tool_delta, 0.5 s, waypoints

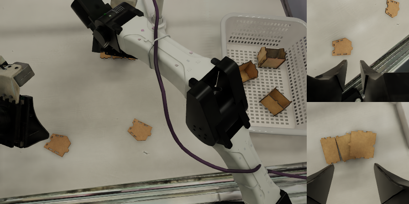R -35 663 422, 11 81 58, 99 -3 -15, 73. L -198 601 161, 52 77 38, 85 -42 -32, 23. Camera 719, 8 93 37, 100 -9 0

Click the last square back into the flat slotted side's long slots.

R516514518497508512501 L500499500501500500499
